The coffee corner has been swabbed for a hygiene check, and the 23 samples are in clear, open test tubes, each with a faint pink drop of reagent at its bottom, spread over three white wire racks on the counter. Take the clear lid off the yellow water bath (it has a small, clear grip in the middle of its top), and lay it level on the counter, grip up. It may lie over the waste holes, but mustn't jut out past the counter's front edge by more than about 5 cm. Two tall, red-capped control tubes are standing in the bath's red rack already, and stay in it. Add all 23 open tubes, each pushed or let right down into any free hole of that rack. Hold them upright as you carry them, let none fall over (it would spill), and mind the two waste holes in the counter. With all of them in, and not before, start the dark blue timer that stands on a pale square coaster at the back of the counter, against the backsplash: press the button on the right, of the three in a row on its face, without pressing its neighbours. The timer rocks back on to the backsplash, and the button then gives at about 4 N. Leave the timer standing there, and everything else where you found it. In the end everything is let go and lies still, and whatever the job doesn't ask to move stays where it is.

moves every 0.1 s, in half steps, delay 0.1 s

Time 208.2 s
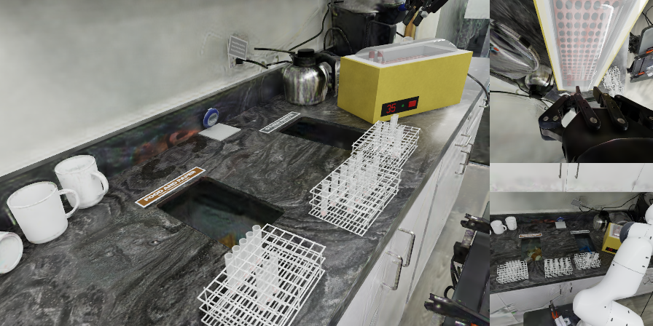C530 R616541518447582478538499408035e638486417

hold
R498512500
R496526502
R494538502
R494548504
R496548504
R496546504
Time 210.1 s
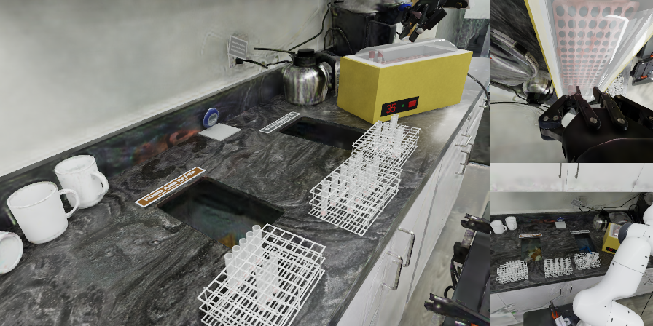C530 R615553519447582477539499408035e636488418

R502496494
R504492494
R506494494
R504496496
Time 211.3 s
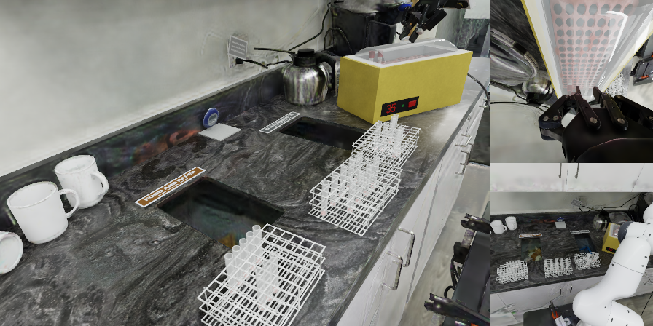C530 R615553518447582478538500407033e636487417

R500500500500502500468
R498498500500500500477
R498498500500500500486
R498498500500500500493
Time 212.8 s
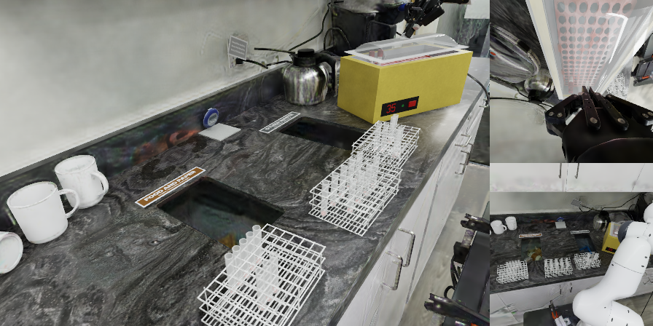C530 R615548518447582480538502408007e635485415

R456446453496512500493
R424470421494520500493
R400490397494524500493
R382500374494528500493
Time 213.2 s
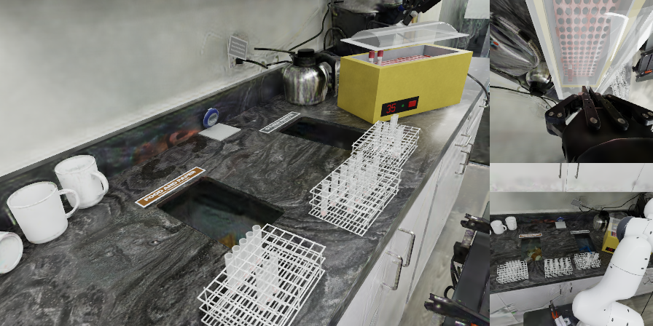C530 R609540514446583482534502406007e633477408

R377502359494530502493
R381500350496530502493
R384500348496532504493
R389498350496532504493
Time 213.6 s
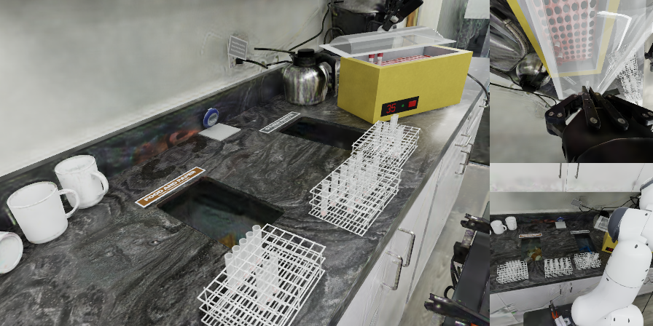C530 R590541499446583489522501402007e630463390

R389496352496532504493
R389496358498530504493
R389494362498530502493
R388500372498530502493
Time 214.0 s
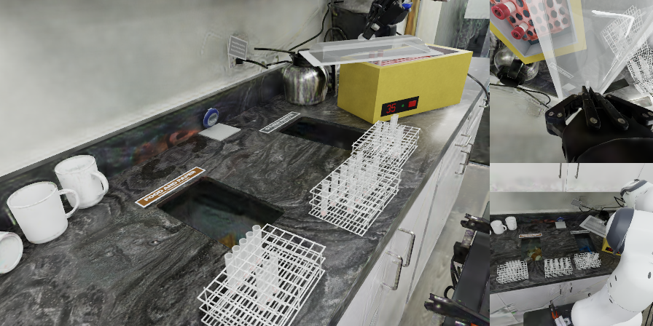C530 R571542479443582496509501400007e636455371

R387504380498530502493
R384516394498524500493
R379526407498520500493
R374536421498516502493
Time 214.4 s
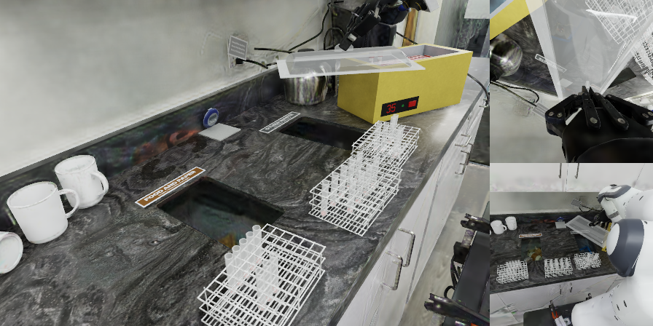C530 R553545461443582502498501400007e640452361

R369542434498516502493
R365548442498514502493
R360554450498514502493
R356560455496514502493
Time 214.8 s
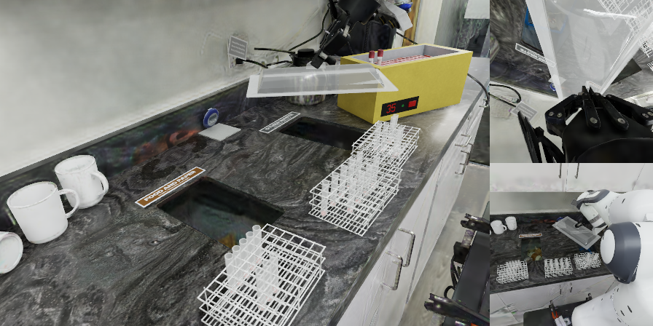C530 R534551448443582505494502400007e636452360

R352564455496514500493
R347562459496514500493
R339558462496512502493
R335558462496512504493
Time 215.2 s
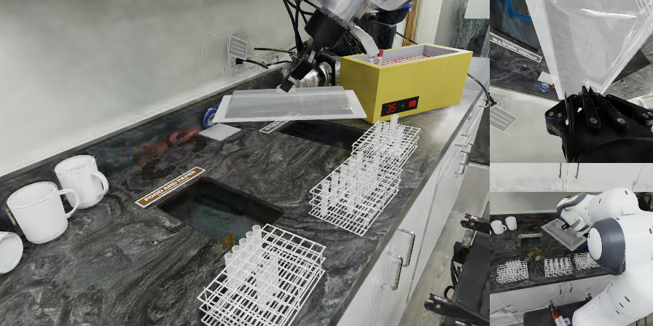C530 R516560436444583507491502400007e626454362

R333560462496514504493
R335568464496514504493
R337574464494514504493
R362588476494512502493
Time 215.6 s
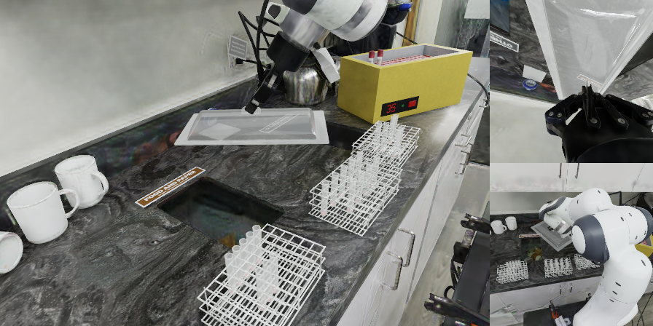C530 R496568427444583509488502401007e612459365

R385598489494512502493
R418596504496510504493
R439590515496510504493
R455572519496506504493
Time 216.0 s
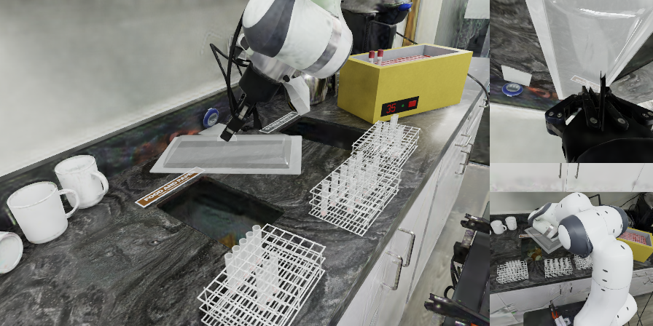C530 R483582421445583510486502401007e599467368

R464558523496504506493
R470542522496504506493
R471532520496504506493
R471524516496502506493
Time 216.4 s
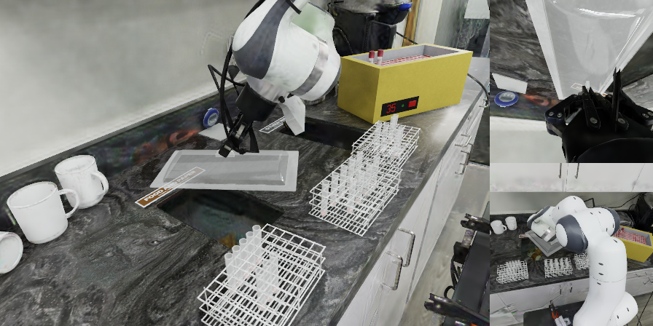C530 R482590422446583510484502401007e594471372

R471520514496502506493
R473518514496502506493
R475516514496504504493
R475512514496504504493
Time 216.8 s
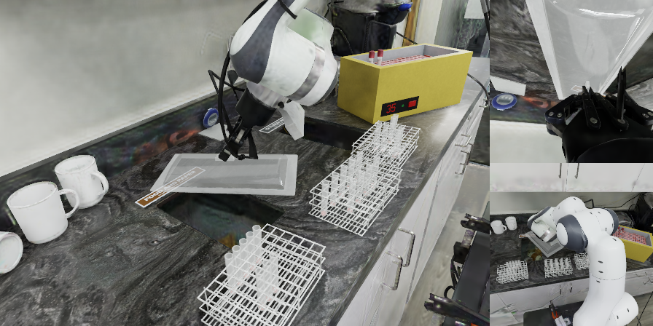C530 R482593422445583510485502401007e593473373

R475510514496504504493
R475506514496504506493
R475506514496504506493
R477506514496504504493
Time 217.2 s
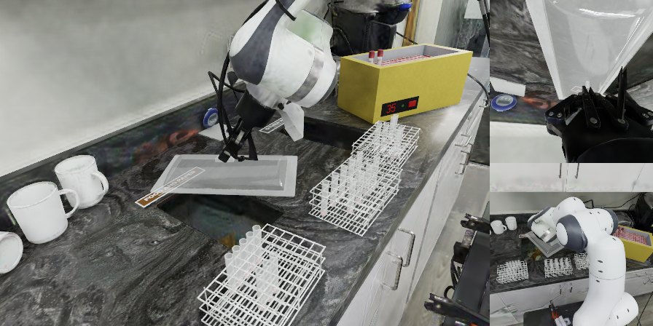C530 R481593422445583510484502401007e592474374

R479506514
R485506509
R490504505
hold
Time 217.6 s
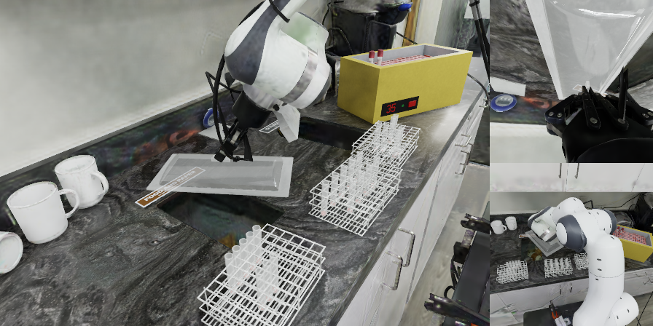C530 R479594424444582510483501401007e591475375

hold
R504498494
R504498494
R504498494
R504498496
R504498496
R504498496
R504498496
R504498498
R504498498
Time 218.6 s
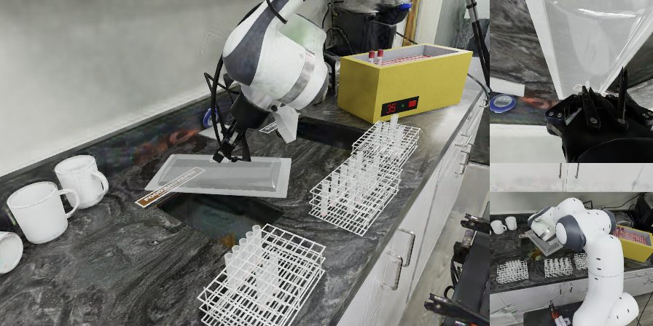C530 R478595424444582510483500401007e590476376

R504498498
R504498498
R504498498
R504498498
R504498498
R504498498
R504498500500500500520
R504498500500500500520
R504498500500500500519
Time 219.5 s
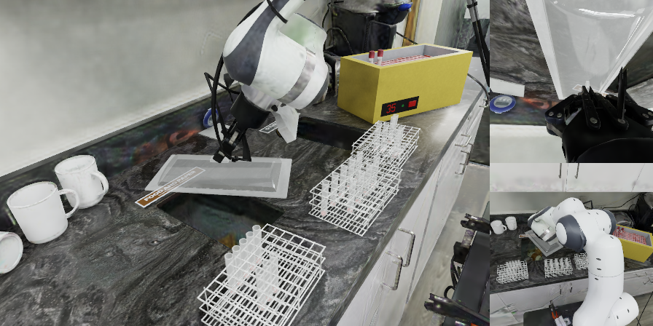C530 R478594424444582510483500401012e591476376

R504500500500500500510
hold
R502504500
hold
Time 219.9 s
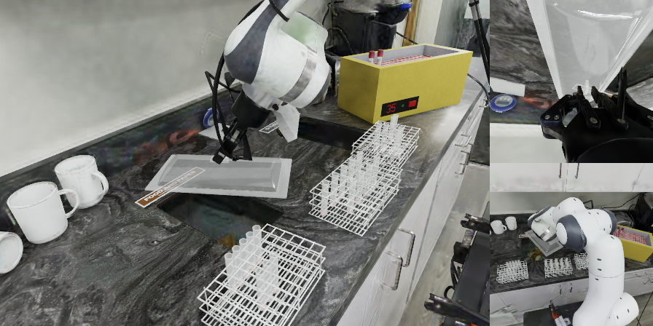C530 R479594424444582510483500401027e591475375

hold
hold
hold
hold
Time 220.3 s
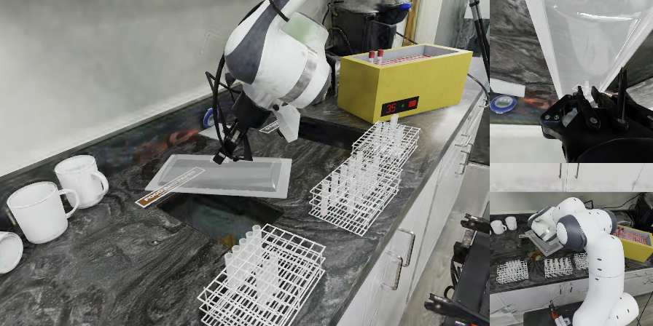C530 R479594424444582510483500402027e591475375

hold
R504476502
R510450501
R532404500
R554366498
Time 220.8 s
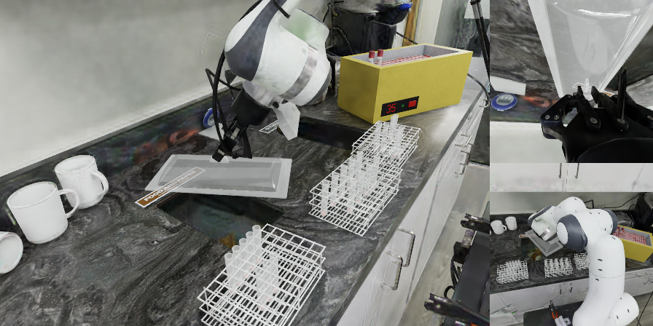C530 R479591424443582510483500402027e593473374

R604368502497510492500
R647384505495520486500
R685426512493530482500
R706462515491534481500
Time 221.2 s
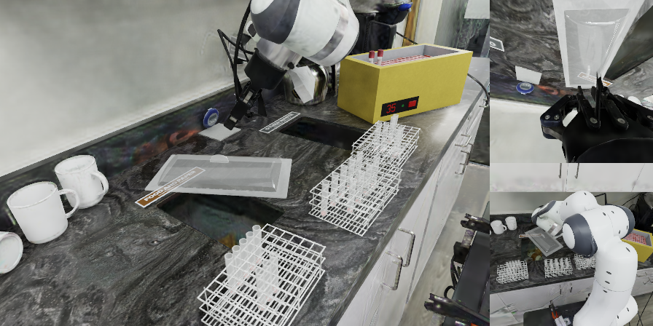C530 R490573428445583513478501402027e605463368

R710482518490536479500
R706490521489538481500
R688488520491536483500
R672486519491534485500
